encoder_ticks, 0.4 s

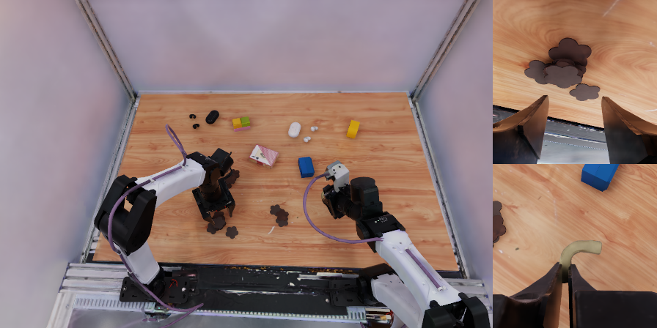R joints 15 52 24 -9 -15 -12, 253 -204 95, 68 44 -59, 55 -84 1, 9. L joints -33 101 65 -54 2 -59, 217 122 46, -4 -2 -100, 45 -89 0, 53. Camera -144 -19 973, 51 6 -86, 2 -100 -5
2217,2638,2316,1945,1878,1917,9,1677,3200,2787,1428,2068,1376,53

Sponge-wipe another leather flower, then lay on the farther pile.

2217,2638,2316,1945,1878,1917,0,1566,3295,2966,1351,2063,1228,53
